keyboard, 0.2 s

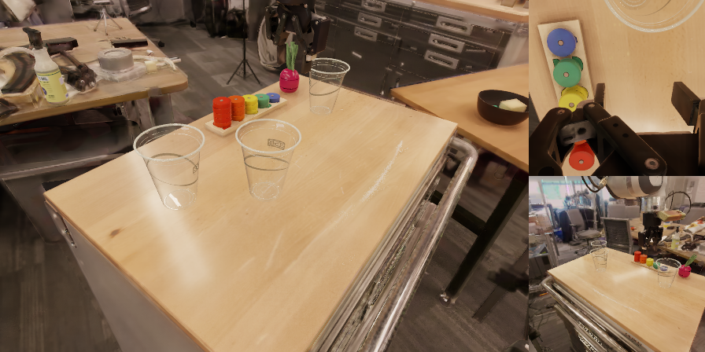R 65 222 645, 5 100 3, 68 -1 -73, 64. Camera 348, 2 62 79, 100 -4 0

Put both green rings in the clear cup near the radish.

> a21 f18 w16 k1 q3 j1 x1
